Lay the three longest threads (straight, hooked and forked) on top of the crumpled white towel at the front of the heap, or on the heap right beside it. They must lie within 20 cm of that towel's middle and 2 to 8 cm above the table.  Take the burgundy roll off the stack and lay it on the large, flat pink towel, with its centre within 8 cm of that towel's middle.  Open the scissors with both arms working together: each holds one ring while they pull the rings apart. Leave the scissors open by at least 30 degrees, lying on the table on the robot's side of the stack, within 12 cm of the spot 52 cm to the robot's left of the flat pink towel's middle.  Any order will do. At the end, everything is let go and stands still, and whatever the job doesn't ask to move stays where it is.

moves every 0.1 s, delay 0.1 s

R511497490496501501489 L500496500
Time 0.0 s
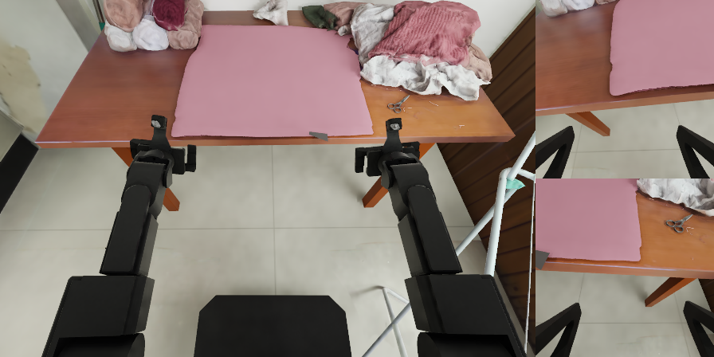C560 R577629349510553584598482500099e584605231 L439627350490551585598518500099e433605232

R523494479492502502489 L498489502
R531487476494503502494 L498485503
R537486475495505501489 L499484504
R533486475494504502489 L499485503
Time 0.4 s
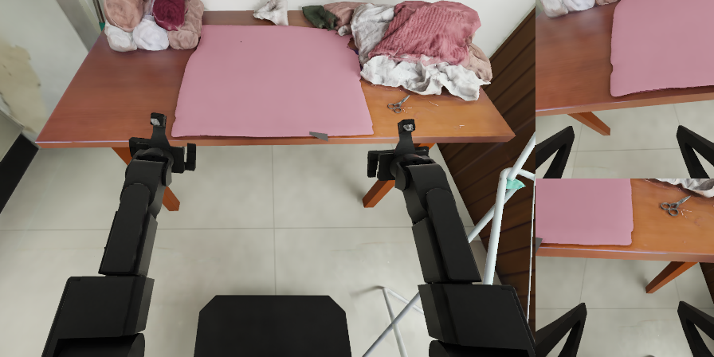C560 R585628341510564576599486499083e588604227 L439624350490552585598518500099e433605232

R529486476494503503494 L499485503
R533486476494503501489 L498484503
R534486475493503501489 L498484503
R532487476494504501495 L497484503
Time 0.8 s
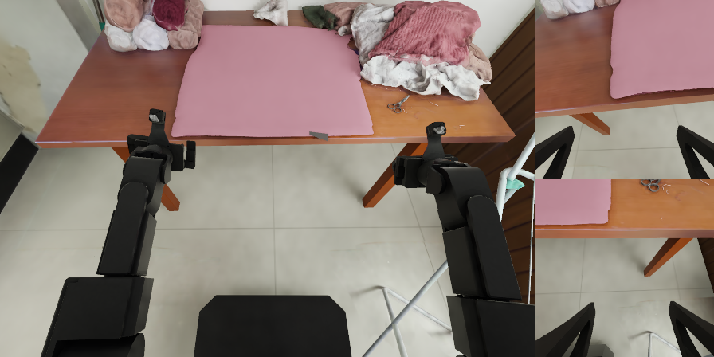C560 R595625331509573567600491497065e594602221 L440621349491552585598518500099e433605232

R532486476494504501489 L496484503
R530487475493503503489 L495482504
R532487476494503501494 L495482504
R533486476494504500489 L494480505
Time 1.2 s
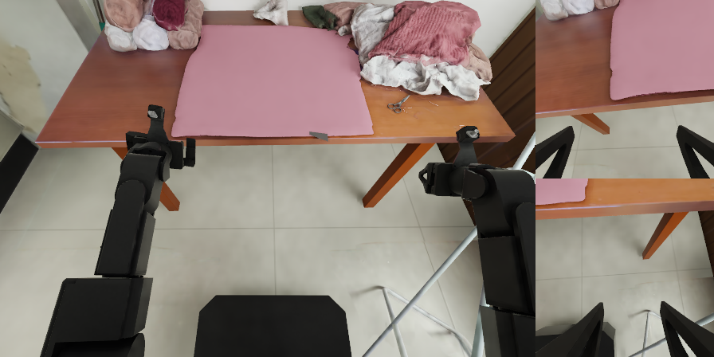C560 R605621321508581558600494494054e600598216 L440618349491552585598518499099e433605232

R530487474493503502489 L493480505
R530487475493503501494 L493480505
R533487476493503500488 L493481505
R529487477494503502488e528478485 L493481505
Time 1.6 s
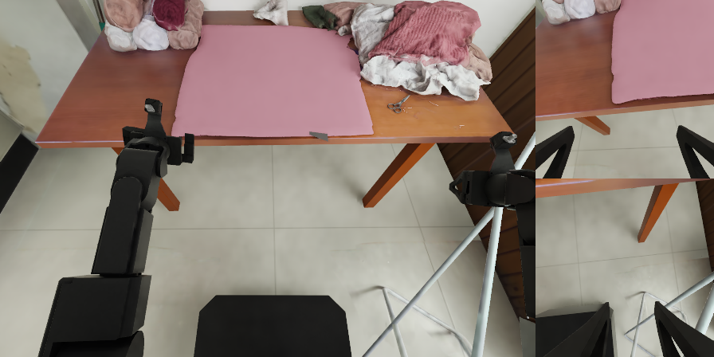C560 R615618311506588548600498491037e608593211 L441615349491553585598518499099e432605233

R530488477494503501495e530475484 L493481505
R522491483495501498500 L492484504
R516492488497502500489 L493486504
R513492488497502502489e520480491 L493487504
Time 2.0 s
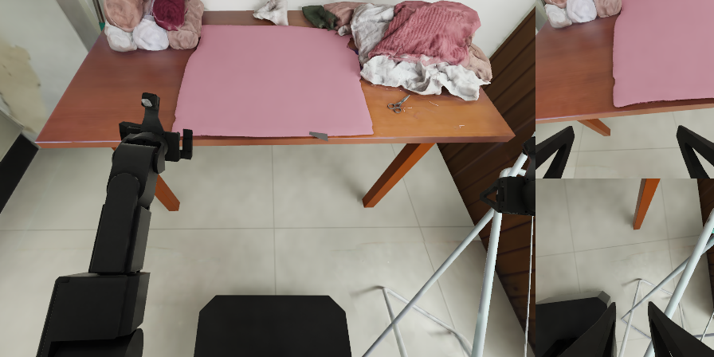C560 R622616305506591541599498489028e616587207 L440612349491552585598518499099e432605233

R515494487497502501494e524475489 L493486504
R516493488496500497500 L493486504
R506496493497500500500 L493488504
R503498494e516481495 L493489504
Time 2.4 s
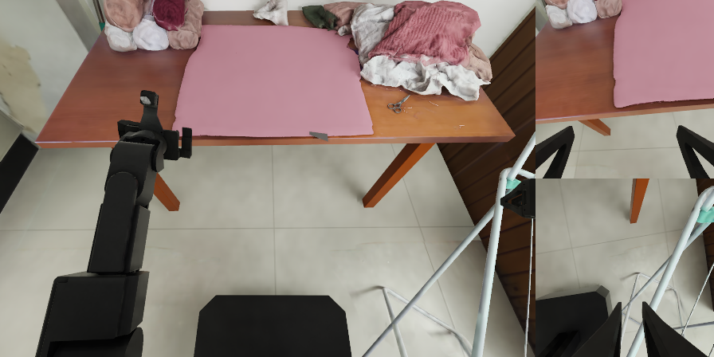C560 R628614301506593537599499486019e623579204 L440611349491552585598518499099e432605233

R506498493498500501500e520476494 L493489504
R508497490496498498500 L493488504
R505497494498500500500 L493488504
R504497495e514481497 L493488504
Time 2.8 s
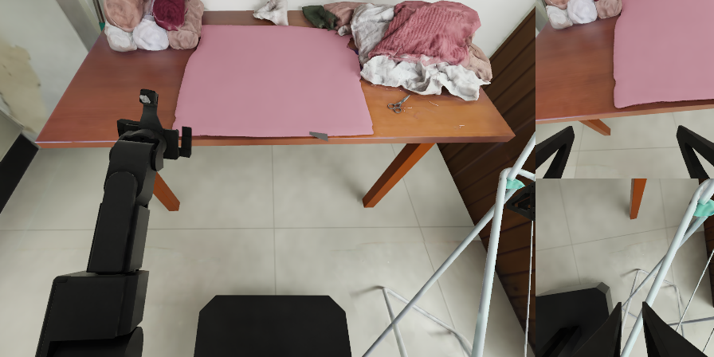C560 R630613299505594535599500486019e628574203 L441610349491552585598518499099e432605234

R503498496e513482497 L493490504
R503498496498498498500 L493491504
R498499499 L493491504
R497499500 L493491504
